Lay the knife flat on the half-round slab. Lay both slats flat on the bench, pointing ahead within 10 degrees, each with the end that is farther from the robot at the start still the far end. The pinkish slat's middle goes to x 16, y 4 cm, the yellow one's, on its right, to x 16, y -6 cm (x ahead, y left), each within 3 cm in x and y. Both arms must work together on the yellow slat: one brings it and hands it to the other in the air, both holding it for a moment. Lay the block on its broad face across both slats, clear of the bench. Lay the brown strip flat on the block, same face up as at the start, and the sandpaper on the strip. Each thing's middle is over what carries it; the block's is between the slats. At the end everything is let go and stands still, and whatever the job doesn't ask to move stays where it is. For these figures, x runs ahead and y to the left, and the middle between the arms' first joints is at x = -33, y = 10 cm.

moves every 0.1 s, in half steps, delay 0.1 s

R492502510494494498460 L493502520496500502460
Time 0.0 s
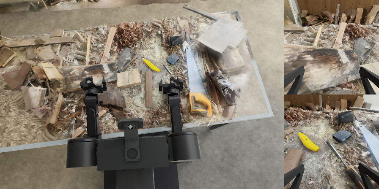C573 R539798367494539592600497507099e558792248 L425779364497535594600501503099e419792248

R483506515490488496460 L482506537492500506460
R476498531490484494473 L475506561488498507470
R474504537485482489494 L467510568483498511490
R474506533484482491500 L469512566485498511500
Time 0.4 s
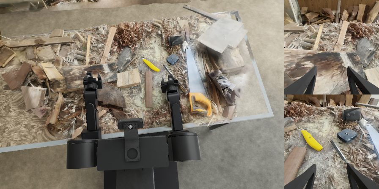C573 R535798371488549587599495516057e560792255 L422780373495541591600503504054e417791258

R474506533486482493500 L469514565485500511500
R476510531485482489500 L471520565481500511500
R476510535485480489500 L465516568483498513500
R474506535484480491500 L464514570483498513500
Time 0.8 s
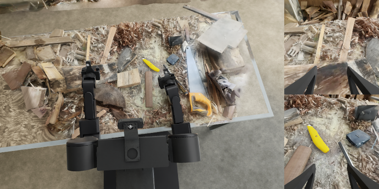C573 R530799376481557580596493528057e562790265 L419781385493548588600509504054e414788271

R478510535483482489500 L465522568479498513500
R476512535484482491500 L463522568479498511500
R476512535484482491500 L463522568483498511500
R480514531483482489500 L461526566483498511500
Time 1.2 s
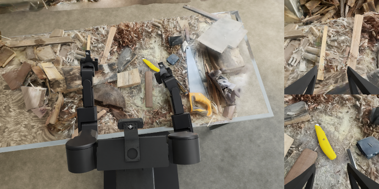C573 R523800383473568568590493543057e564787279 L414782401488556582599516503054e411781288

R478512533483482489500 L463530564484498509500
R480512535483482489500 L459530564486498509500
R480512533482482491500 L459532562486498509500
R482514533482484491500 L457536560484496509500
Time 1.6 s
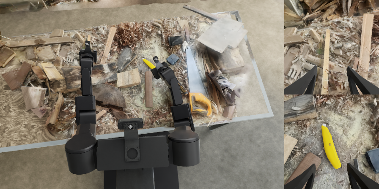C573 R517800389469577555583494556057e564782292 L410786415486561578598520501054e410772301

R480516533481484489500 L459542558484496507500
R476516533481482489500 L459548556484498507500
R476512531482482491500 L466550546484498507500
R483512517488490495500 L475540521486498505500
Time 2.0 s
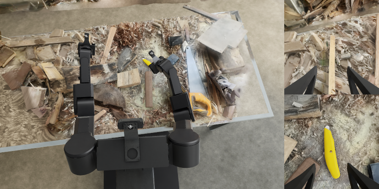C573 R515801394469585543576495564057e563776303 L406790427483564575597524501054e409763312

R479518517486488495500 L484544507490498501500
R475522517482482493500 L486546505
R475516525482486493500 L488550503492498502500
R483508515490492496500 L496528504
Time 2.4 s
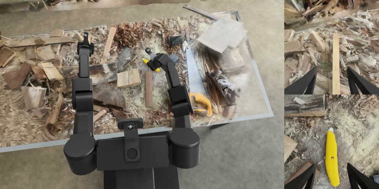C573 R511803398469589532570498572057e561770312 L402797430482567572597525500054e409756317

R490522503494496498500 L502512500
R492530500 L506506498
R490530497 L506506498
R490522501 L506506498
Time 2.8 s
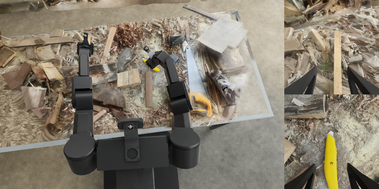C573 R510806400469591529568500573057e559767316 L401798430482568571597525501054e409754319

R490518503 L506506498
R492518504 L504504498
R490516503498496498500e497488512
R492510502e499488512
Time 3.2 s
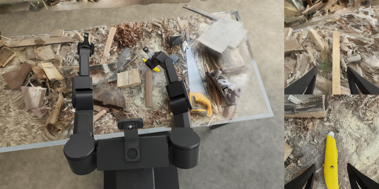C573 R509809401469591528568500574057e558766317 L402799430482568571597526500054e409754319

R496504502
hold
R500504500
hold
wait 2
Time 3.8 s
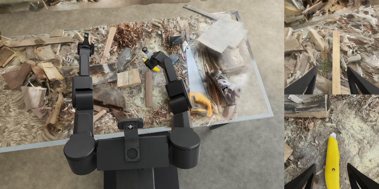C573 R508810401469591527567500574057e558765318 L402799430482568571597526500054e409754319

hold
hold
R500510500506500506500 L502514494500502494500
R502518500509500512500 L503528488501502490500
R508522492504502504500 L499526488500500492500
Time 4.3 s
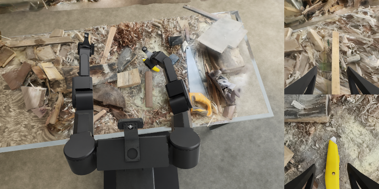C573 R505808403463587532566500575057e558765318 L403799431484567572597524499054e409755319

R517536487500504500500 L493532482
R510534491502500502500 L491528484
R510532493500500502500 L491522486
R516530491 L491514490
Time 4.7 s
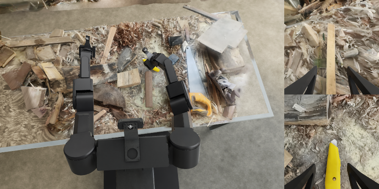C573 R505811403461586534567500575057e559766317 L404805428485569571597524498054e409757317

R514528491 L490508494
R510528493 L490506496
R508532492 L490512494
R506528492 L491516490
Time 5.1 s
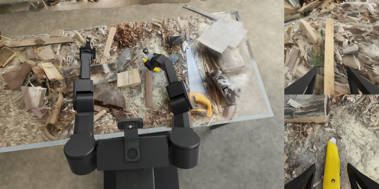C573 R506814403461586534567501574057e559766317 L404807427485568571597523498054e409758316

R504520492 L490512492
R502516494 L490510494
R502514494 L490506494
R504514492500500498460 L490508494
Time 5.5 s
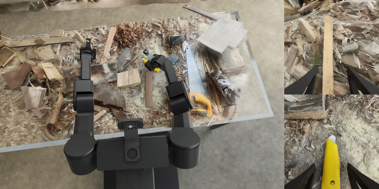C573 R507817403462586534567501574057e559766317 L404808427485568572597523497054e409758316

R504510494500500498460 L490506494
R500506494500500498460 L490508494
R500506494500500498471 L490506494
R500508494498500498471 L490506494
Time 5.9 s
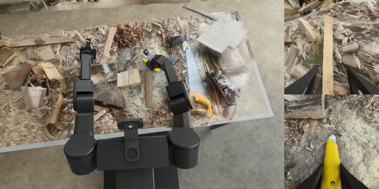C573 R507817403462586534567500574030e559766317 L404808427486568572597523498054e409758316

R500508494498500500471 L492508494
R500508494 L494506496
R502506494 L496506496
R500508494 L496506496
R500508494 L496506496
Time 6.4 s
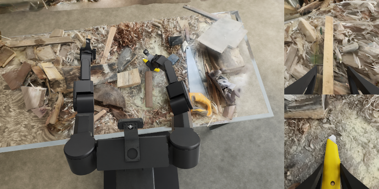C573 R507817403462586534567500574030e559766317 L404808426486568572598522498054e409759316

R502506496 L498506496
R502506496 L496506496
R502506496 L496506496
R500506496 L498506496
R502506496 L498506496
R502492496 L498506496498500498484
R500480496 L498506496498500498484
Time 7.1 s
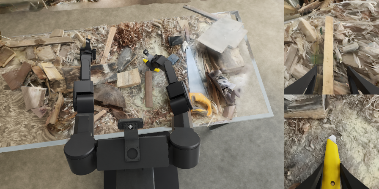C573 R507817402463586534567500574030e559767317 L404808426486568572598522498049e409759315

R494454498502498502490 L494502498498500500479
R490428503506496504490 L492502500498498502488
R482404507512496507490 L492500500500498502482
R478394505514496505490 L496500500500500500489
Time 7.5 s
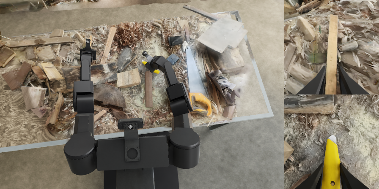C573 R506813398463588529566503575030e559769314 L404809426487568572598521498022e409759315

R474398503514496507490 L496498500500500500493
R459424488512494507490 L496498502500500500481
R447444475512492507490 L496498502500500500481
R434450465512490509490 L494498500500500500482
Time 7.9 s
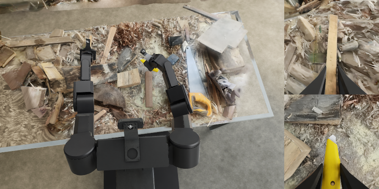C573 R502802394462587532564500577030e559771312 L404809426487568572598521498019e409759315

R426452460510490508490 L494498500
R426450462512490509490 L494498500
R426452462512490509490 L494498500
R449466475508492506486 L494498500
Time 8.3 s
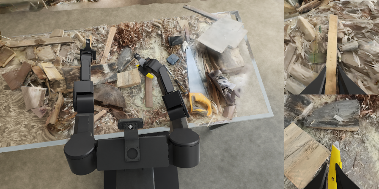C573 R491797385457584532561500579007e555776307 L404809426487568572598521498019e409759315

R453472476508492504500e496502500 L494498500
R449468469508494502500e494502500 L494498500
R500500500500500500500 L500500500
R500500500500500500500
